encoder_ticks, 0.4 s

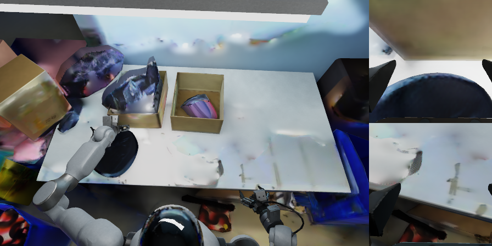R joints -120 71 71 135 24 -29 -34, 293 -334 179, 77 22 -60, 27 -96 -1, 98. L joints 12 -34 32 -78 -87 35 -24, 656 410 91, 62 3 -78, 5 -100 0, 98. Camera 27 -26 1308, 48 3 -88, 6 -100 0
685,2858,2859,3585,2323,1713,1661,98,2189,1659,2412,1164,1061,2450,1772,98

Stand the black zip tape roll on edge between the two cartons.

685,2858,2859,3585,2323,1713,1661,98,2180,1617,2464,1247,1084,2402,1816,98
